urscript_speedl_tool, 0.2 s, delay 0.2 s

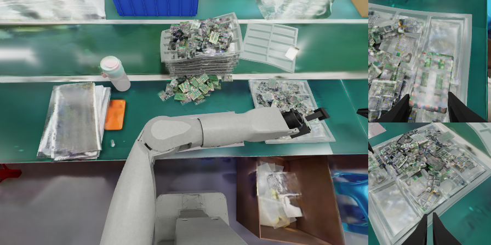R 755 541 259, -68 57 46, 56 1 83, 6. L 522 607 219, 72 67 17, 25 -2 -97, 42. Camera 715, 2 94 35, 100 -2 0

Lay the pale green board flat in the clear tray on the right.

speedl(in_tool([-0.062, 0.056, -0.091, -0.19, 0.01, 0.13]), a=5) # right
rq_move(234) # right
speedl(in_tool([0.014, 0.019, 0.092, 0.03, 0.00, -0.01]), a=5) # left
rq_move(170) # left
